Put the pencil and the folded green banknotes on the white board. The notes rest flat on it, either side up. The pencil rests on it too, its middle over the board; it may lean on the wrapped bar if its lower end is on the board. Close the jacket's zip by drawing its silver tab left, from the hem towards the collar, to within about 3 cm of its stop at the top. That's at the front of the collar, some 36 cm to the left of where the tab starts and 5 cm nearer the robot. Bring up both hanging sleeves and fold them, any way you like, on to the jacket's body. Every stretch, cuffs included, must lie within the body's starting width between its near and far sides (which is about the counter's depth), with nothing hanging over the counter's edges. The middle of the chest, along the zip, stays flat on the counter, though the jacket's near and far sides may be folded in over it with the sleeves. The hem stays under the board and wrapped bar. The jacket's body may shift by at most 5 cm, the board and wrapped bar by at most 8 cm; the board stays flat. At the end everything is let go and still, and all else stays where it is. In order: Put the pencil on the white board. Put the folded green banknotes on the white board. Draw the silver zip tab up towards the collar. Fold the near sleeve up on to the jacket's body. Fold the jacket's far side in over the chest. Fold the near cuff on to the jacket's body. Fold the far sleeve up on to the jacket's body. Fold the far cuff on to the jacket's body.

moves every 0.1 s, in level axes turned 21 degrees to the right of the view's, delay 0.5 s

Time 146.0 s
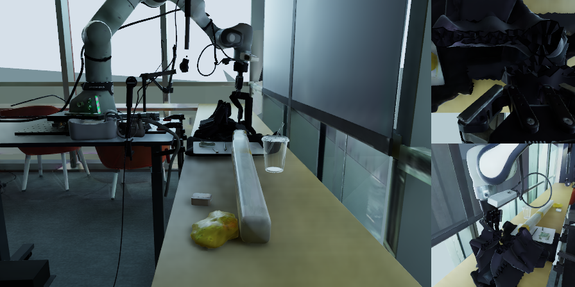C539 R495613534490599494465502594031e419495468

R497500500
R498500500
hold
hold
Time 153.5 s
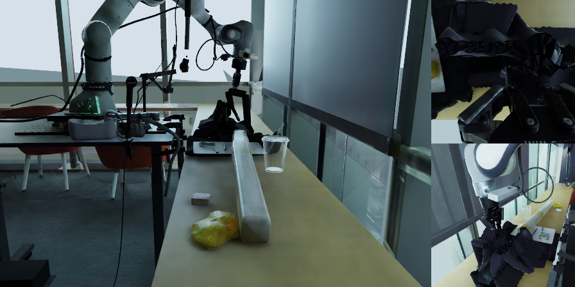C539 R491609533485599493464501593030e418493467

R502502499
R503501499
R503501499
R503501499
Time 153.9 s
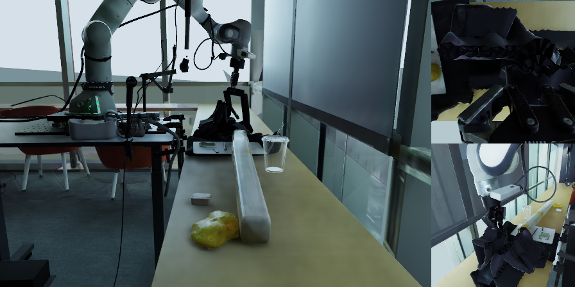C539 R488609533484599493464501593031e416491466

R503501499
R502501500
R502501500
R502501500
R502501500
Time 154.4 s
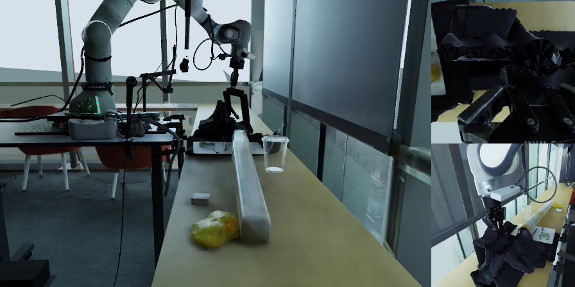C539 R488609532484599493465501594031e416491466

R502501501
R502501501
R502501501
hold
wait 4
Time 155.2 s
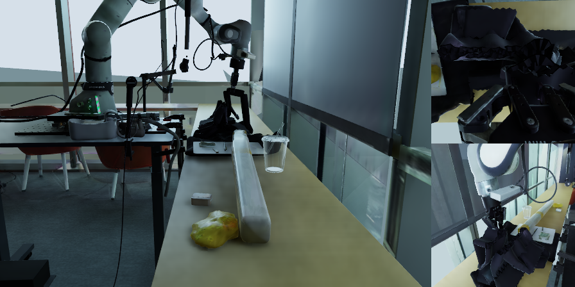C539 R489609532484599494466501594031e417492466

hold
hold
hold
hold
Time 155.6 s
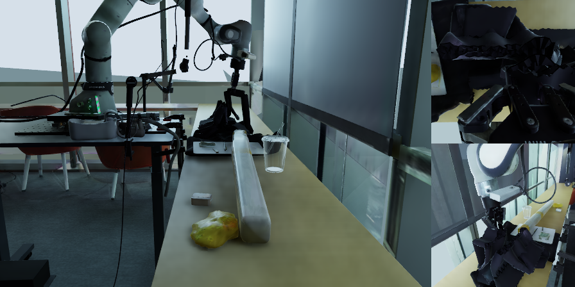C539 R489609533484599494466501594031e417492466

hold
R502505500498500507490
R505510501495500514490
R509516503494500519490
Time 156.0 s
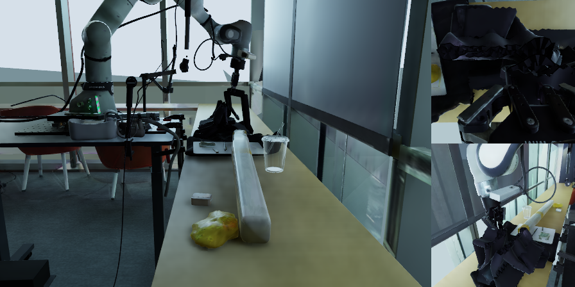C539 R489609532484598493466501594031e417492466

R515522505493500522490
R520524507495500517490
R524524508497500511490
R527521509499500504490
R527517510501500499490
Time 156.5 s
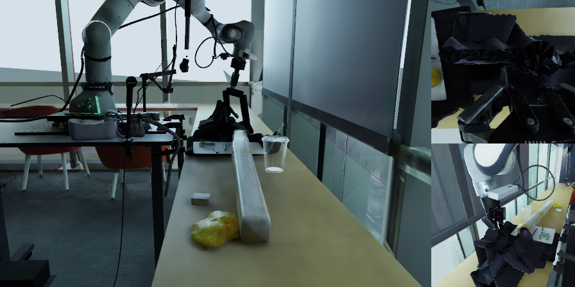C539 R488609532476597490466501594031e420497468

R527513509502500497490
R526511509502500495490
R526512509502499493490
R525515509503499492490
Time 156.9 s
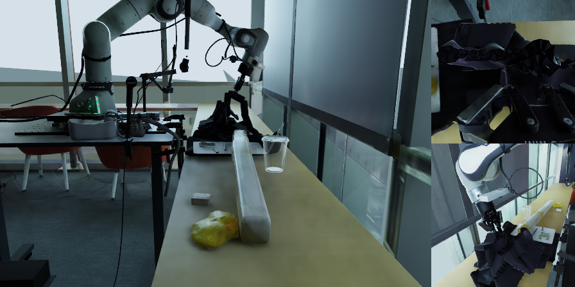C539 R492615533460590485466501594031e430516472

R525518509503499491490
R525520509503499490490
R522521508503499490490
R519521507502499491490
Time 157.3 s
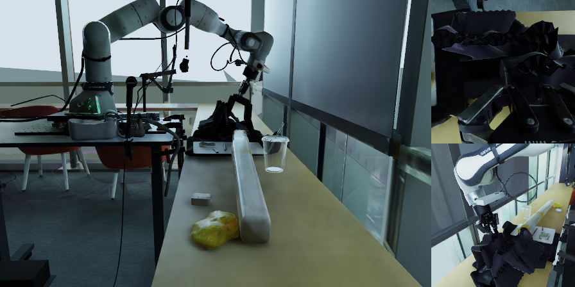C539 R498618535462591486466500594031e433525473

R515519506502499492490
R510515505501499494490
R508513504501499495490
R508512504501499495490
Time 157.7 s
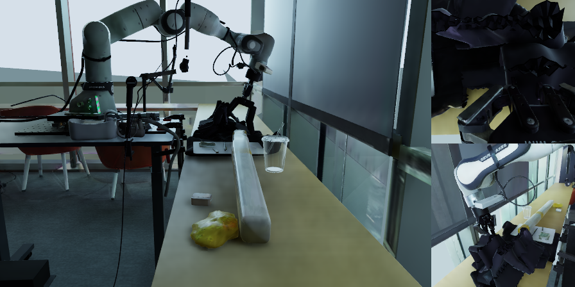C539 R502622537467594488466500594031e433529473

R508512504501499494490
R508513504501499494490
R507513504501499494490
R506510503500499495490
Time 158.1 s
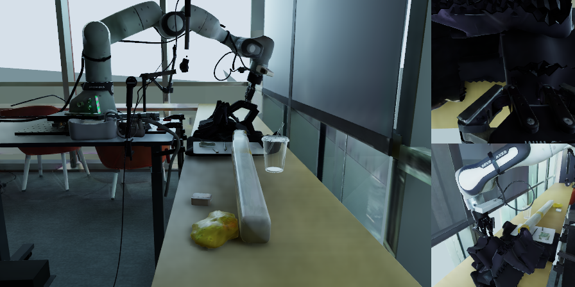C539 R505626538471595490466499594031e433530473

R504508503500499496490
R504505502500499496490
R504505502500499496490
R503504502500499497490
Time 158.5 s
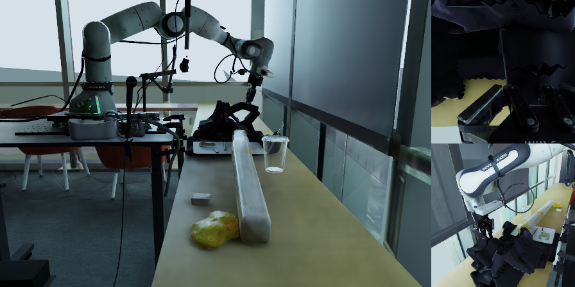C539 R507629538473596491466499594031e433531473

R503504502500499497490
R502503502
R501502501
hold
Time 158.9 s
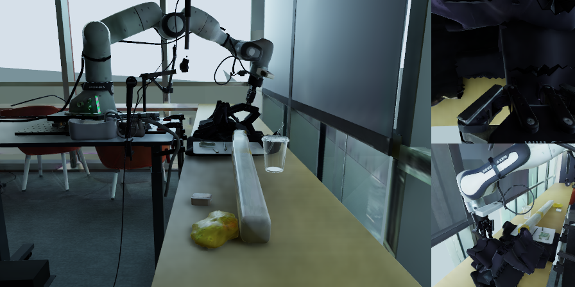C539 R507630539474596492466499594031e433531473

hold
R499498501
R498498500
R498498500
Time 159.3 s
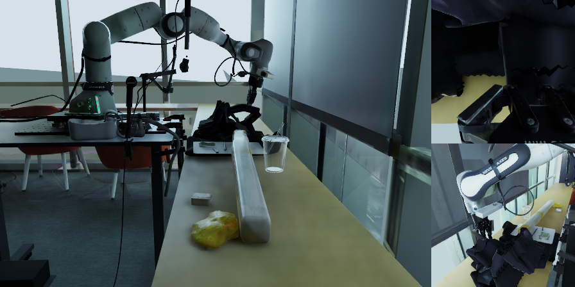C539 R508631539477597491466500594031e433531474

R498498501
R499497501
R499497501
R499498501
R498499501
R498499500
R498499500
hold
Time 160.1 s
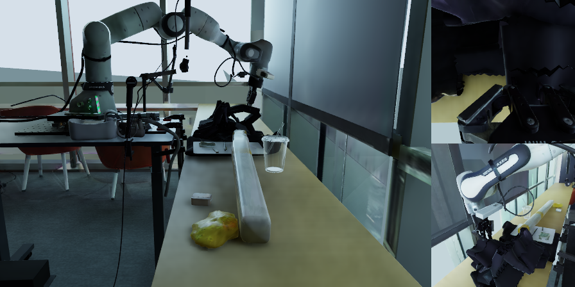C539 R508631539477597491466501594031e433531474

hold
hold
hold
hold
R501506501
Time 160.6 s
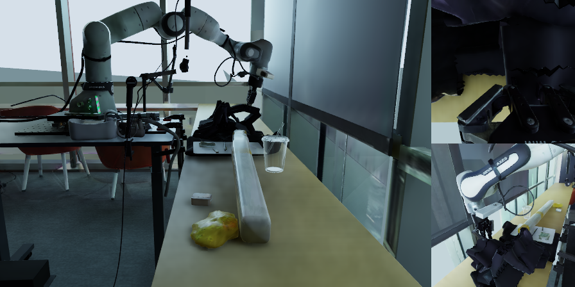C539 R508631539477597491465501594031e433531474

R503511502501500499490
R504515502
R506518502501500498490
R506518502
R506516502
R507515502
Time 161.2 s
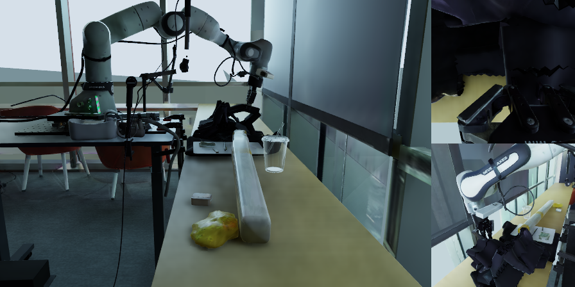C539 R508631539477597491465501594031e433530474

R507515503501500498490
R509515503e502514501
R509515503501500497490
R508513503
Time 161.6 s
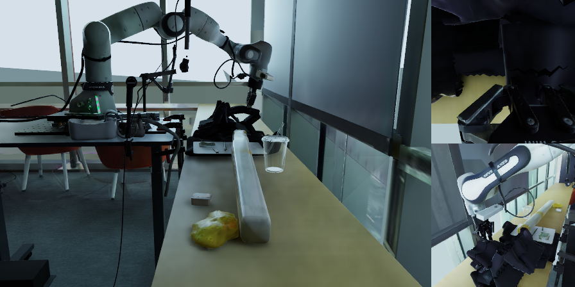C539 R508634539478597491465500594031e433531474

R508511503
R507508502
R506507502
R506507502
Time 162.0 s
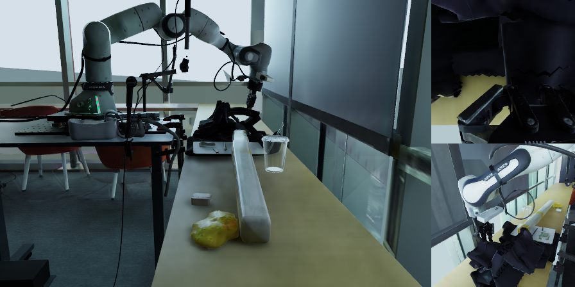C539 R508636539478597492465500594031e433532474

R506507502
R506506502
R505505502
R504503501
